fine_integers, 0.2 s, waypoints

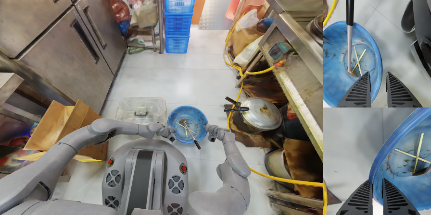R 532 -492 129, 49 3 -87, 11 99 9, 25. L 421 -173 181, 18 -30 -94, -65 68 -34, 45. Camera 125 -138 1208, 48 7 -87, 7 -100 -4
53201,-49180,12871,1790,26290,862,2530,42128,-17254,18090,-11165,28244,-5426,4468

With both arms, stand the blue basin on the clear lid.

53409,-48968,12974,1788,26251,908,1471,42240,-17443,16141,-11103,28105,-5868,4409
